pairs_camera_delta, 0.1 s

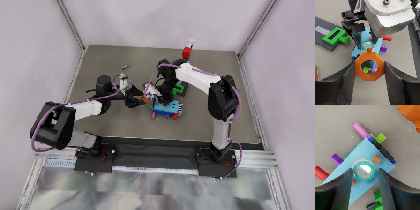R 23 -18 890, -44 66 61, -55 -74 40, 45. L -75 -35 832, 99 -3 15, 10 85 -52, 49. Camera 869, 2 -49 -87

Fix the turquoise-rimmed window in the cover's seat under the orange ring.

R: position x=-2 y=-6 z=-7 rotation rx=-0.7 ry=-1.2 rz=-0.2 grip=-1 | L: rotation rx=+0.1 ry=+0.0 rz=+0.0 grip=-14
